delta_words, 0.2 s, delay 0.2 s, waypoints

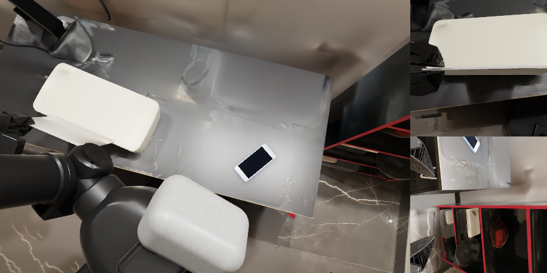R 415 894 -228, 30 59 75, 93 -2 -36, 92. L -525 823 214, 12 95 28, -39 31 -87, 4. Camera 1102, 0 98 21, 100 0 0

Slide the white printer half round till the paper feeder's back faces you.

L right 20 down 5 near 21 tipnear 2 ccw 1 tipright 3 close 4
